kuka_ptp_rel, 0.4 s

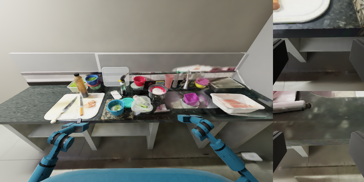R joints 118 -74 56 97 1 -73 -143, 588 -413 113, 74 -2 -67, -2 -100 1, 65. L joints -85 -86 109 -123 15 72 -19, 535 426 86, 75 2 -66, 1 -100 -1, 63. Torso joints 414. Base. Camera 57 3 763, 81 -2 -58, -1 -100 1

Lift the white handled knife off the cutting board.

R: GRIP(64.1)
L: GRIP(62.3)
SET_base({forward 20.1, left 0.8, turn_left 0.08})
